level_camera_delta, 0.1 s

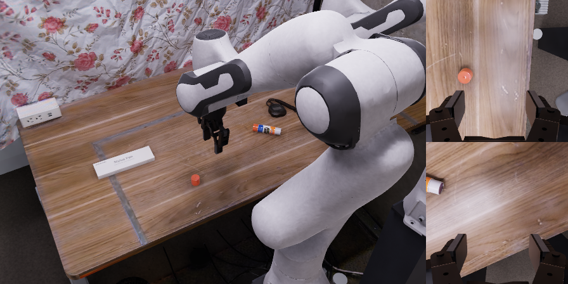R 337 833 1122, 1 100 -1, 100 -1 4, 55. L -5 822 888, 1 100 0, 50 -1 -87, 55. Camera 1032, 0 68 73, 100 1 0

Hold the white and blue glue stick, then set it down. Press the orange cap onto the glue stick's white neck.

R480516506500481501501 L490518506500500500501
